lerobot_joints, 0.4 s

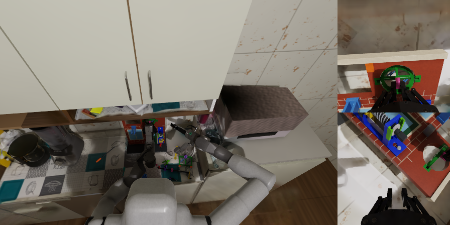R joints 97 55 -108 -101 -39 0 7, 581 -85 298, 71 61 -34, -24 67 70, 19. L joints -30 11 42 -110 -37 33 59, 571 65 329, 100 5 -6, 5 -100 1, 9. Camera -78 -32 1231, 63 -2 -77, -1 -100 2
{"right_j1.pos": 97.1, "right_j2.pos": 54.8, "right_j3.pos": -108.1, "right_j4.pos": -100.8, "right_j5.pos": -38.8, "right_j6.pos": -0.3, "right_j7.pos": 7.0, "right_grip.pos": 26, "left_j1.pos": -29.8, "left_j2.pos": 11.3, "left_j3.pos": 41.6, "left_j4.pos": -110.1, "left_j5.pos": -37.1, "left_j6.pos": 33.2, "left_j7.pos": 59.4, "left_grip.pos": 12}

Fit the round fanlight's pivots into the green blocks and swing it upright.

{"right_j1.pos": 97.1, "right_j2.pos": 54.8, "right_j3.pos": -108.1, "right_j4.pos": -100.8, "right_j5.pos": -38.8, "right_j6.pos": -0.3, "right_j7.pos": 7.0, "right_grip.pos": 26, "left_j1.pos": -26.8, "left_j2.pos": 16.5, "left_j3.pos": 49.3, "left_j4.pos": -102.7, "left_j5.pos": -22.7, "left_j6.pos": 9.4, "left_j7.pos": 55.1, "left_grip.pos": 0}
